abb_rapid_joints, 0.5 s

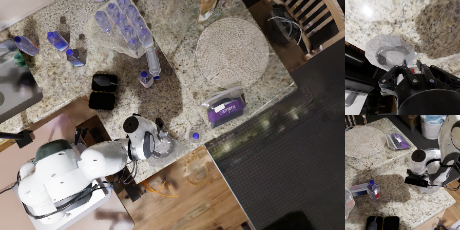R joints -7 21 -2 -140 -73 169 112, 494 -47 97, 24 -24 -94, 75 66 2, 41. Camera 506 -128 1570, 6 9 -99, 84 -55 0
MoveAbsJ [-6.7,20.7,-2.2,-139.8,-73.1,169.2,112.3], vmax, fine, tool0;
g_MoveTo 41.0;

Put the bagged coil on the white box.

MoveAbsJ [-8.1,3.1,6.2,-147.5,-44.5,159.5,87.9], vmax, fine, tool0;
g_MoveTo 40.3;
